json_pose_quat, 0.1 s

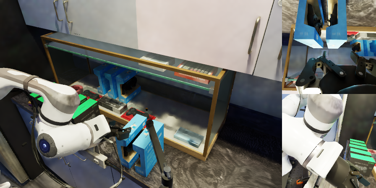R 365 -402 218, 75 -45 -49, 51 86 -2, 81. Camera -252 -552 793, 83 8 -56, 6 -100 -6
{"arm": {"position": [0.365, -0.402, 0.218], "rotation": [0.487, 0.223, 0.832, -0.142], "gripper": 0.081}}

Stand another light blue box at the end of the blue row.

{"arm": {"position": [0.422, -0.387, 0.227], "rotation": [0.463, 0.218, 0.847, -0.143]}}
